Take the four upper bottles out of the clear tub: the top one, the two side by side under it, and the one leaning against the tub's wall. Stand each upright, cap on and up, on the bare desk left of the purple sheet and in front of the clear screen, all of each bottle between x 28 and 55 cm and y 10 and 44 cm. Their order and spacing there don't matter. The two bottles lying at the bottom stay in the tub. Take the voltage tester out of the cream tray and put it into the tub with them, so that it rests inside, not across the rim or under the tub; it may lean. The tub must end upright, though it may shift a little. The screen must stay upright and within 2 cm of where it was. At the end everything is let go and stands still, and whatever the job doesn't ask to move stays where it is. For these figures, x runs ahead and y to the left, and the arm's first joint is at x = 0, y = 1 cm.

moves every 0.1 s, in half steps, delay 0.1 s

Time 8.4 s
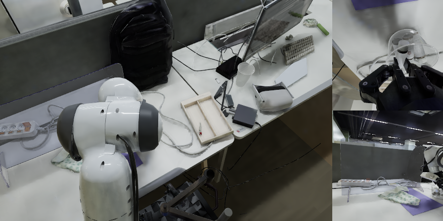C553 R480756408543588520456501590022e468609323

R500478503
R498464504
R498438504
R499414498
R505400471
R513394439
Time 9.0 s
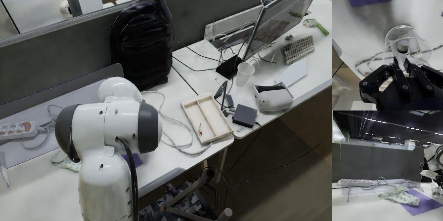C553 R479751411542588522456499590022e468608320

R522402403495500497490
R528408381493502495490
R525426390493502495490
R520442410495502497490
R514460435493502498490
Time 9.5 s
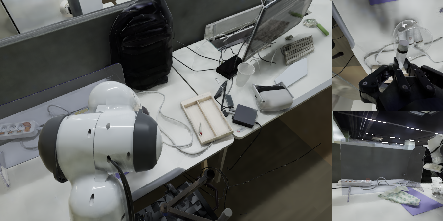C553 R481739401542588523456498590022e468599307

R512472454493500498490
R511480466493500498490
R510484471495500497490
R510486474495502497490
R508484475495502497490
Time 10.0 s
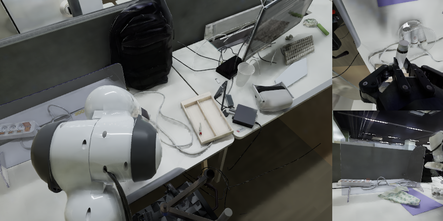C553 R482736397542588522456499590022e467596302

R508484478
R506486485
R503490490
R502496496
hold
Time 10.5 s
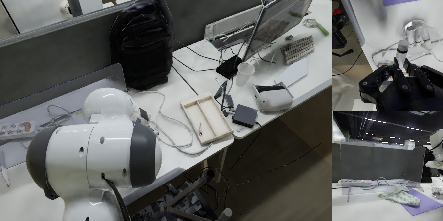C553 R483734394544588520456501590022e467595299

R500504503
R498504504
R498504504
R498504504
R499504506
R499504506
R499504506
R499504506
R499504506
R499504506
R499504506
R499502506
R500502503
hold
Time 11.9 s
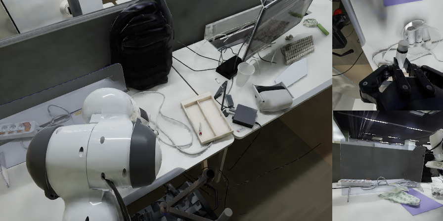C553 R483734394544588520456501590022e467595299

hold
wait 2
R488498494498498504490
R476498489495498507490
R442498472487496516490
R411494456482494522490
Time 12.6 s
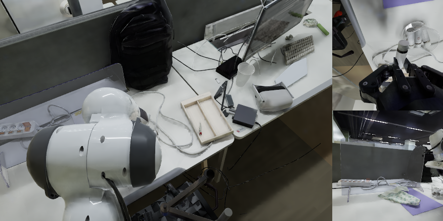C553 R481735394542589518457502590022e467595299

R372490433474492531490
R345482411466490537490
R328478394462488543490
R322474386461488544490
R329482375460488550490
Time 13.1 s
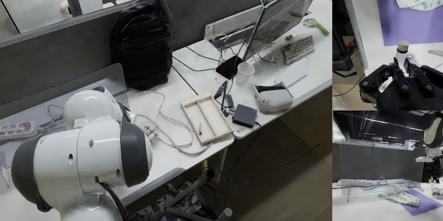C553 R454736383518598500453509588022e463594296

R338492368458488554490
R355506357459488561490
R369518349457488565490
R382532339458490569490
R385542333458490572490
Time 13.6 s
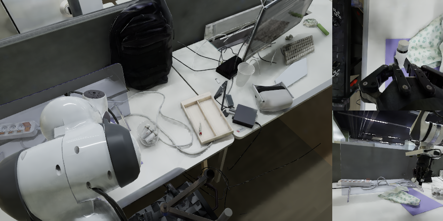C553 R421736359480594472443512581022e459594294

R388550331457492575490
R388556331456492576490
R398564346458494569490
R406570363460494565490
R428582394467496552490
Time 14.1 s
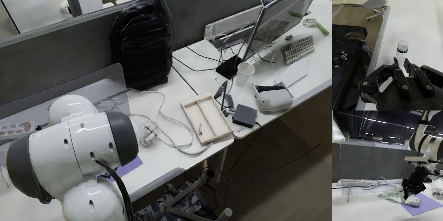C553 R398745328444564448435504576022e457599306

R443590422474498541490
R465590459483500527490
R479586483488502517490
R492572499492502509490
R501562507
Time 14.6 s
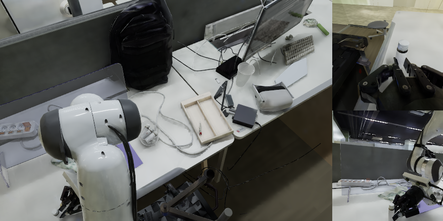C553 R389759314434543439432499573022e456615328

R507548509
R511536507
R514526504
R516520500
R517516499502500493490
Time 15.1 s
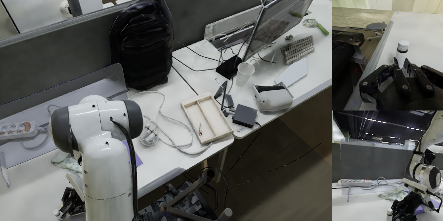C553 R387765315432540439433499574022e456623334

R517514499502500493490
R517512499502500493490
R516512498
R516510498
R516510498
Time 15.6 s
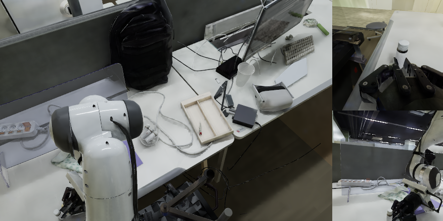C553 R387765315432541439433498574022e456623335

R516510498
R516510498
R509506498501500494532
R500504500501500494532
R500502500501500494532
R498496497500500497524
R500482500499500498515
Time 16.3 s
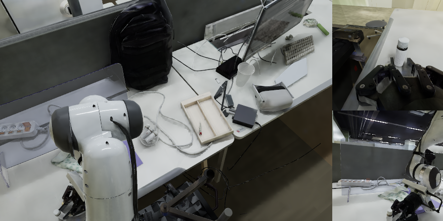C553 R388766316432543440433498574043e456623335

R504470502499500498506
R517436515
R531402526
R553372544499500496500
R572356555501498494500
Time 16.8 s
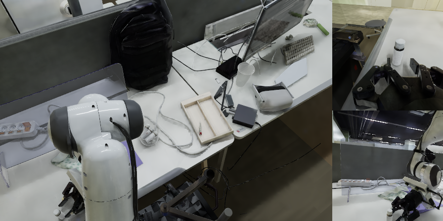C553 R390762319432544441434498575054e457619331

R589370570508498488470
R600390577513498482470
R614416591518500475472
R622432602522500470482
R629442614523500468492
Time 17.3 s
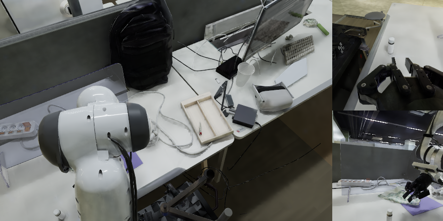C553 R409746339438558447434497575023e463605316

R631448626527498466500
R630454634528498465500
R628458638530500463500
R627460639530500463500
R628462641530500463500
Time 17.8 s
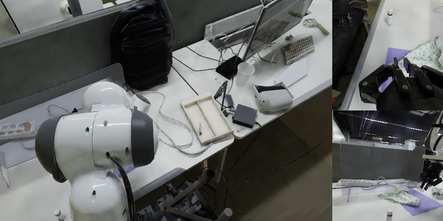C553 R433740362451577460433496574023e466600309

R628464641531500465500
R629464643531500465500
R629466643531500465500
R630468644530500463500
R622476640528500465500
